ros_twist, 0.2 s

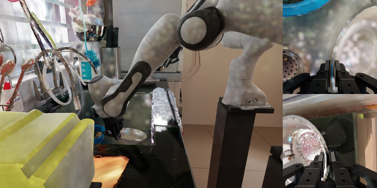R 356 -611 111, 47 -6 -88, -88 11 -47, 8. L 614 -108 -180, -18 -25 -95, -57 -76 31, 6. Camera 432 704 296, 7 -95 -29, -100 -7 0

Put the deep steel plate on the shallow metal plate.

right_twist: {linear: {x: 0.000, y: 0.000, z: 0.000}, angular: {x: 0.00, y: 0.00, z: 0.00}}
right_gripper: {position: 0.000}
left_twist: {linear: {x: 0.015, y: 0.027, z: 0.141}, angular: {x: -0.02, y: 0.00, z: 0.05}}
left_gripper: {position: 0.000}
